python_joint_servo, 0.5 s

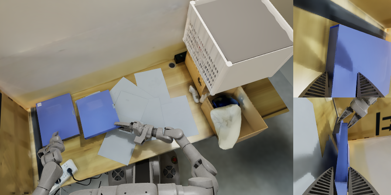R joints -57 -24 -39 -70 -71 45 -12, 447 154 77, 28 94 -18, 20 13 97, 31. L joints 119 53 -19 -125 -149 -40 36, 387 527 50, 56 26 -79, 72 31 61, 61. Camera -8 -46 1428, 43 0 -90, -3 -100 -2
right.servo_j([-1.000, -0.425, -0.684, -1.224, -1.236, 0.788, -0.214])
right.gripper.move(0.031)
left.servo_j([2.075, 0.921, -0.328, -2.177, -2.607, -0.694, 0.623])
left.gripper.move(0.061)

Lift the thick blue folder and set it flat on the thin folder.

right.gripper.move(0.025)
left.servo_j([2.058, 0.930, -0.322, -2.164, -2.617, -0.690, 0.629])
left.gripper.move(0.062)
